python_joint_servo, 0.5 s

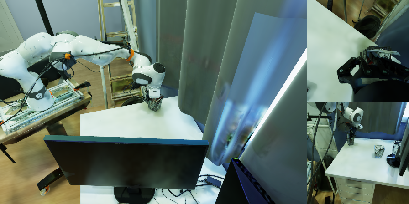R joints 30 60 22 -66 -2 112 36, 470 537 100, -34 7 -94, -12 99 12, 33. Camera 1191 -101 938, -54 51 -66, 69 73 0
arm.servo_j([0.518, 1.046, 0.376, -1.151, -0.034, 1.954, 0.637])
arm.gripper.move(0.033)

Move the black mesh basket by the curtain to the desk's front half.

arm.servo_j([0.513, 1.033, 0.377, -1.186, -0.036, 1.995, 0.617])
arm.gripper.move(0.000)
